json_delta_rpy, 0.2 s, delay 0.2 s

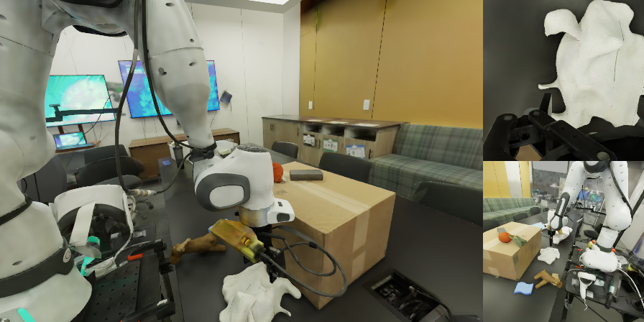R 454 -61 147, -1 0 -100, -39 92 0, 88. Camera 281 -444 596, 34 89 -30, 92 -37 -7

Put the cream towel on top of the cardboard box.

{"arm": {"position": {"x": -0.8, "y": -0.7, "z": -21.1}, "rotation": {"roll": 0.0, "pitch": 0.1, "yaw": 0.7}}}
